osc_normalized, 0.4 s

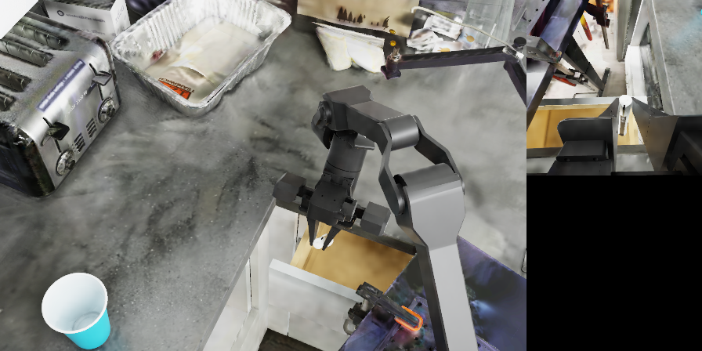R 327 -151 73, -14 53 -84, 96 27 1, 15. Camera 69 317 1022, 36 -44 -82, -78 -63 0

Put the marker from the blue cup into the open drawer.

[0.009, -0.038, -0.135, 0.014, 0.055, 0.018, 0.78]
